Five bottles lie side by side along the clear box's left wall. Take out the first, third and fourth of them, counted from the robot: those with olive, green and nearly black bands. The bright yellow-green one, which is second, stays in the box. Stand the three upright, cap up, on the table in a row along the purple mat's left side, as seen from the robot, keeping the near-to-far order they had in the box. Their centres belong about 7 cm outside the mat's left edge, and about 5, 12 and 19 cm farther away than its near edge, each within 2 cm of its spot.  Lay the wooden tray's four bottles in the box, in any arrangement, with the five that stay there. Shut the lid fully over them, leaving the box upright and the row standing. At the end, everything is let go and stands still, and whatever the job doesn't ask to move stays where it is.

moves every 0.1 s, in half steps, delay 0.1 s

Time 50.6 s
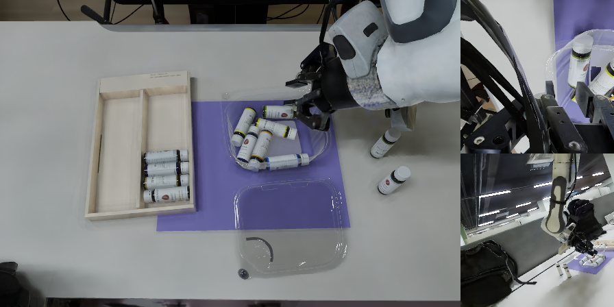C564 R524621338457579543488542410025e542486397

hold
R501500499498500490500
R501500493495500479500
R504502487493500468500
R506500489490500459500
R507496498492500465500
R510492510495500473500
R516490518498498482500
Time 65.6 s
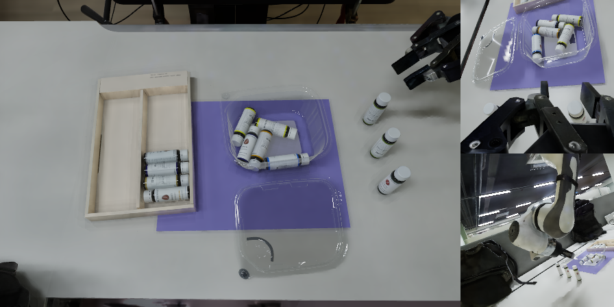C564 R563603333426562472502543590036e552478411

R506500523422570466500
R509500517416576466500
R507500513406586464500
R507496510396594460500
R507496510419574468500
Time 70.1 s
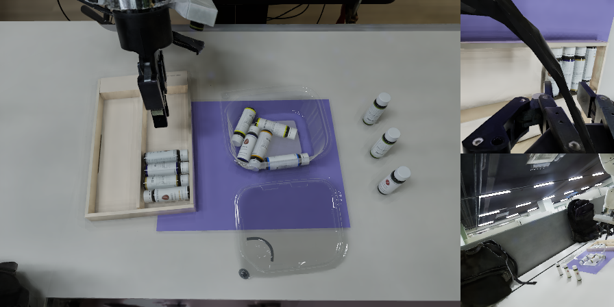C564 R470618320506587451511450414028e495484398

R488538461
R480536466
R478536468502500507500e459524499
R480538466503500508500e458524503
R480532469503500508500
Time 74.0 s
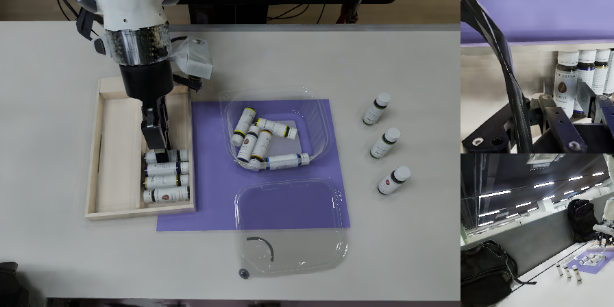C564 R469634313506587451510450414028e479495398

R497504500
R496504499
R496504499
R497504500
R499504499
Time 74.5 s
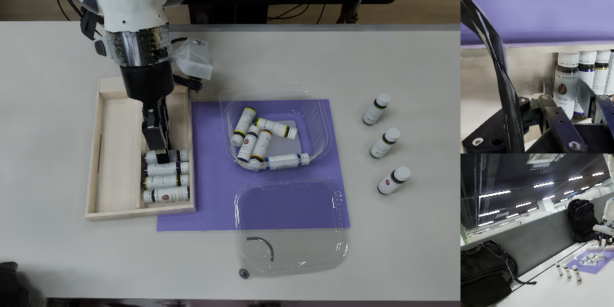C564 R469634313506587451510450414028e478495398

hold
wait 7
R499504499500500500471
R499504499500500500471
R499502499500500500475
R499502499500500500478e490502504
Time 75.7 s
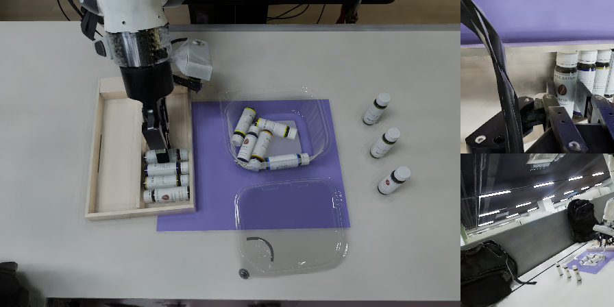C564 R468634313506587451510450414022e477495399

R499502499500500500478e490502504
R500502500501500499478
hold
Re499500501
R501502504e503500497
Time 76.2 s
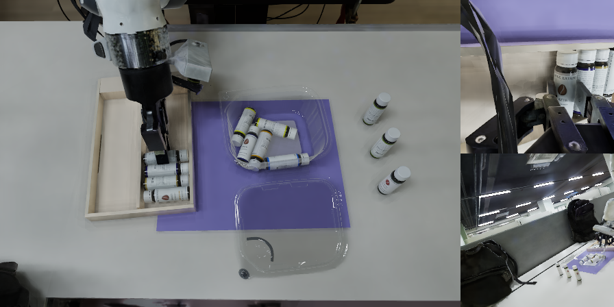C564 R468634312507587450509450414022e476495399

R501502504
hold
hold
hold
hold
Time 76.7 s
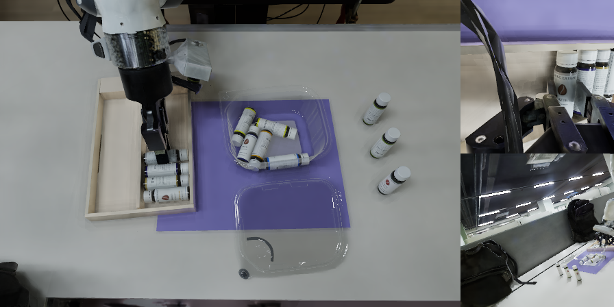C564 R468634313507587451510450414022e476495399

hold
hold
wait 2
R502492507
R502482513
R502470518
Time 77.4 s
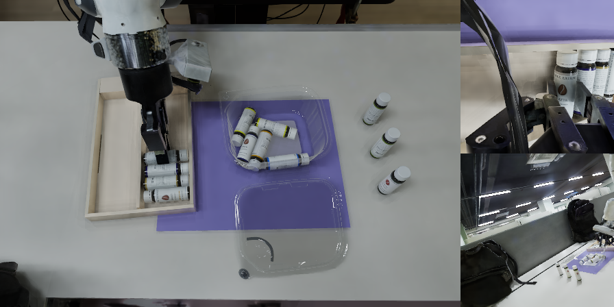C564 R468634313507587451509450414021e476495400

R500456523
R500438528
R499418530
R503402523
R507396513
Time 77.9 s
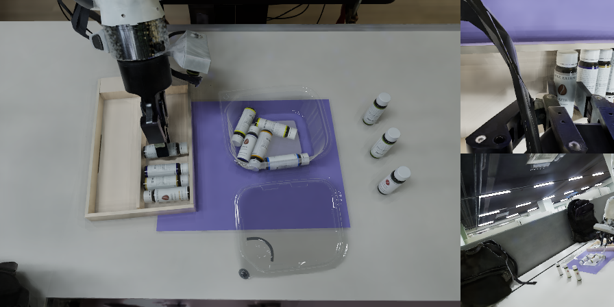C564 R468631316507588452509452413022e474492404

R530394501503500503490
R554396494509500503490e462432614
R582412493516498504490e484438591
R602426499521494504490
R603446509524492504490
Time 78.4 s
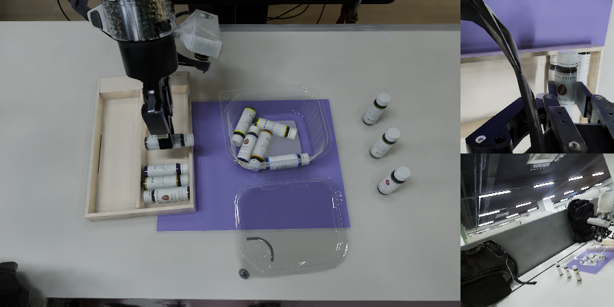C564 R476619313505590458506457410022e468485415

R603460514526492505490
R599468519526492505490e557452499
R596472521526494505490e561456492
R596474521527494507490
R599472519527492507490
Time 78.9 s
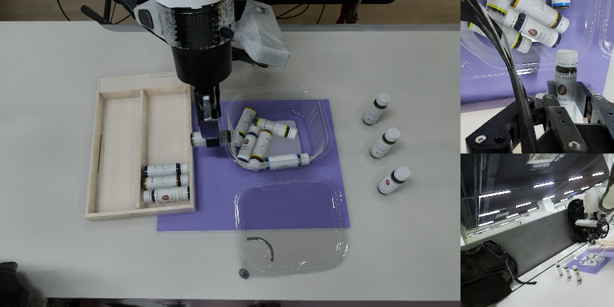C564 R495618314505597474507474404022e473482415

R599470516526492508490
R596470510524494507490
R595474506524494507490
R592476503523496505490
R589490500521498504490
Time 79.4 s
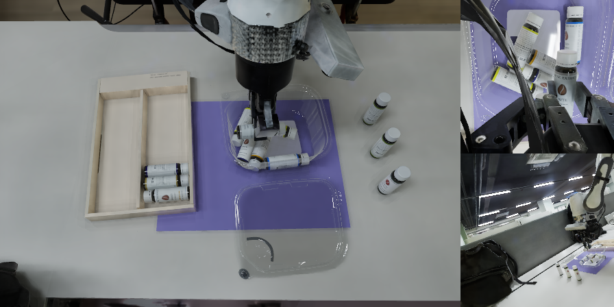C564 R513617317500600492510492401022e481481409

R589506497518500501490e549510458
R569508495513500498490e536510466
R551524494507500496490
R531532494504498496490
R520530494
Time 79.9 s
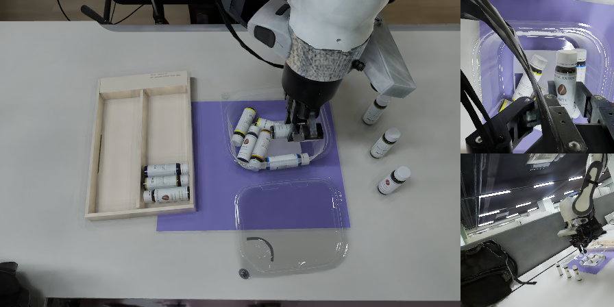C564 R524621318498600500510500401022e487483402

R514528491
R511522489
R511516486496498496490
R511512486493498496490
R514502483493498496490
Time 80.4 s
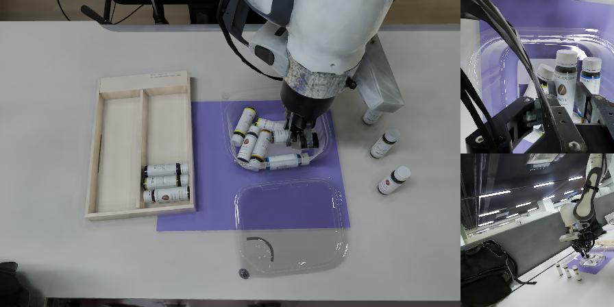C564 R524629320498600504509504400022e487487399

R514500483493496496490
R514500483493496496490
R513502481491496494490
R513504484491496494490
R510500484493496496490e511496497
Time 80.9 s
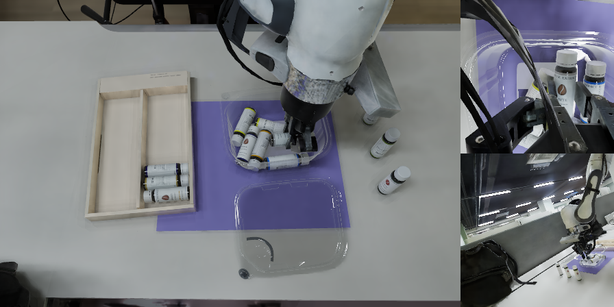C564 R525631320498600503509503400022e487489398

R510496484493496496490
R510494487493496496490
R511492491494496494490
R511492494494496494490
R511490494496496496490
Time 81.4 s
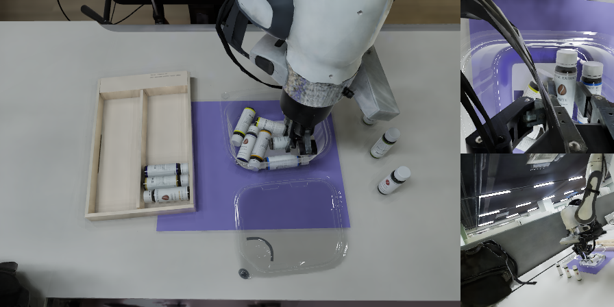C564 R525632319498600502509502400022e487489397

R513490496496496496490
R510490498
R507490501
R500490503
R497490503
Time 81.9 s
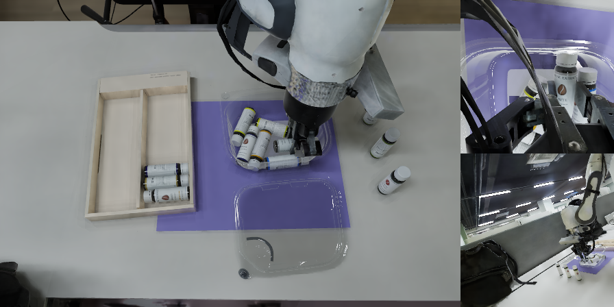C564 R527632318500600500511500401022e488489397

R494490503
R494492503
R494496503
R497498503
hold
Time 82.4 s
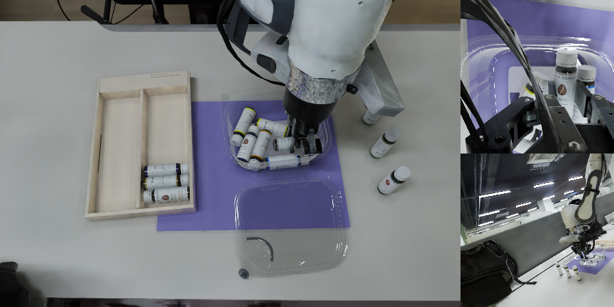C564 R526630318500600500511500401022e488488397

hold
hold
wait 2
R500502500501502499514
R500502500501502499507
R501502499501500499507
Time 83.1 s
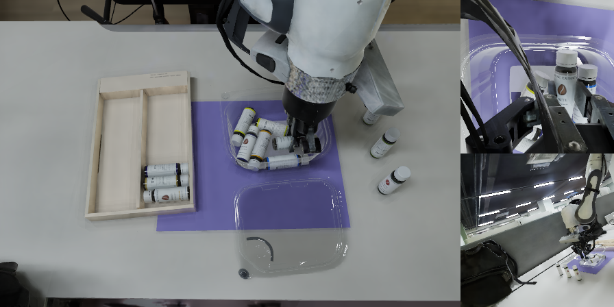C564 R526630318500600500511500401028e488488398

hold
R503482500
R503462500
R486436497496500499500
R466414498490500502500
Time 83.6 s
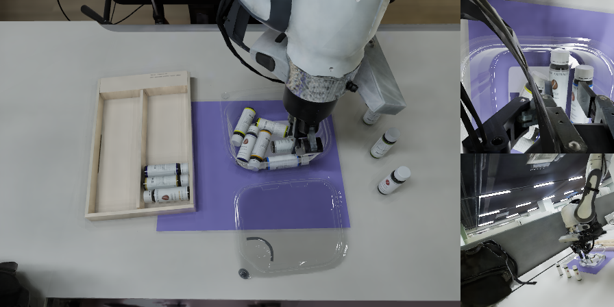C564 R527627317502600499511499401028e487486400

R436420499483500503500
R418432501476498502500
R419452502475498500500
R415472501473498499500e495462545
R412486498470496499500e493474535
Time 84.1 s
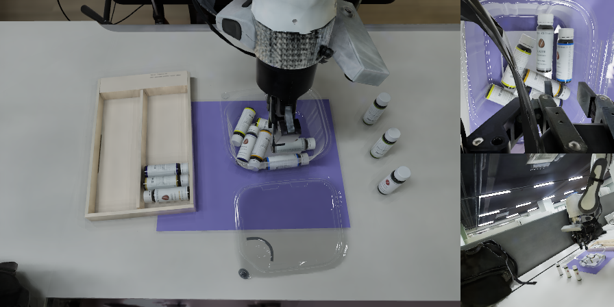C564 R514616315503599486509486401028e485479408

R407492493467496502500
R435494498476496502500
R435494495476496502500
R432494492475496500500
R419494488469496500500
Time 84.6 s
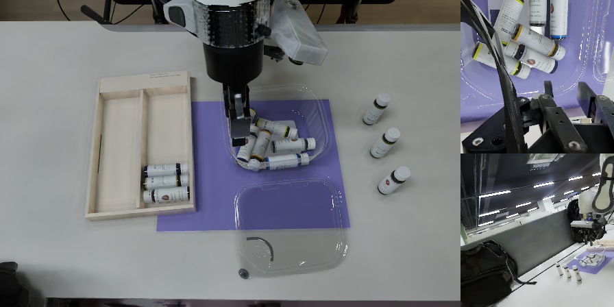C564 R499616313505595470510469405028e482477412

R439496494477498500500
R439504494479498499500
R443508489480500497500
R440514484479500496500
R439528482484500496500
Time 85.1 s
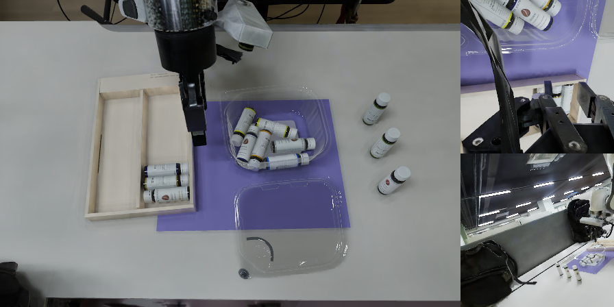C564 R483614312505589456511455411028e479479412

R449538478489500497500
R460544475493498496500
R469544475494498497500e466550475
R483536478496496496500e471542481
R486532480497496497500
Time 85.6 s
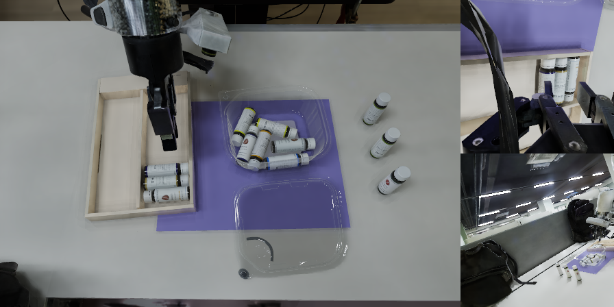C564 R473619311505587452510451413028e476483410

R488530483
R493526485
R491524483
R491524483
R490526485
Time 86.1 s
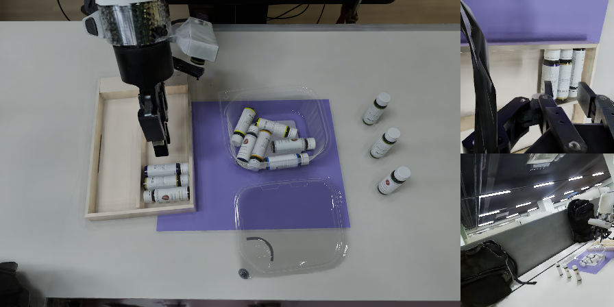C564 R470621310505587451511451414028e472486410

R491528486
R496524487
R501520487
R504516487
R506514489
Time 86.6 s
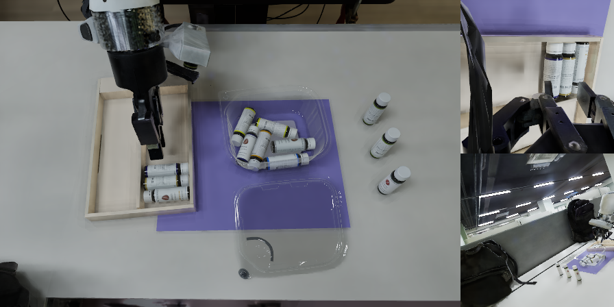C564 R468623310506587451510450414028e470489410

R506514491
R504514493
R501512496
R499508499
hold
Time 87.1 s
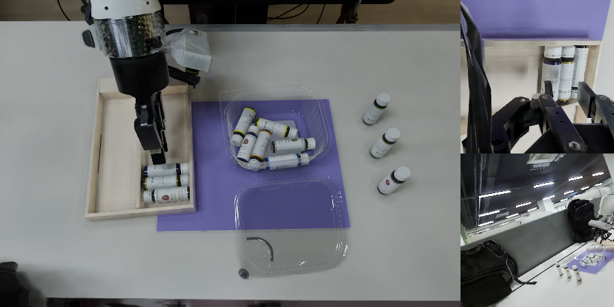C564 R469625308507587451510450414028e469490409

hold
hold
hold
hold
hold
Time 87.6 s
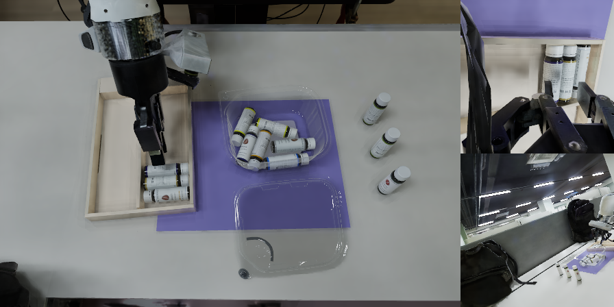C564 R469625308507587451511450414028e469491409

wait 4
R501506499
R501516496500504500500
R503528491
R503534486500506497500
R504526482496504496500
R503526480494504494500
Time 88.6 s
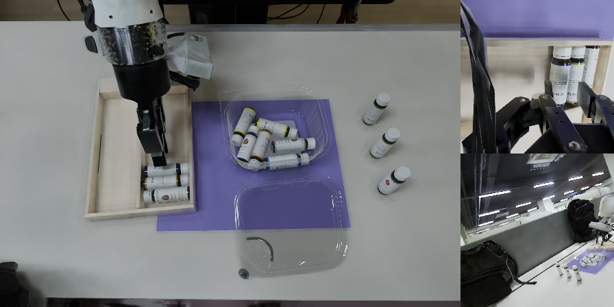C564 R469628308506588453511452413028e470492407

R500526483496504496500
R501522484494504497500
R503520483493504496500
R505520483493504496500
R504516484493504496500
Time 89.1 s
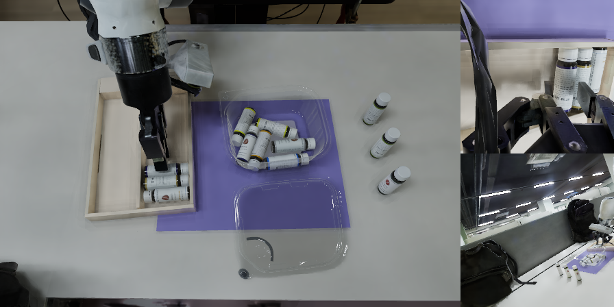C564 R469631308506588453511452413028e471494404

R501518484494504497500
R501520484494504497500
R501516484494502497500
R503512486494502497500e501518487
R503512489496502496500
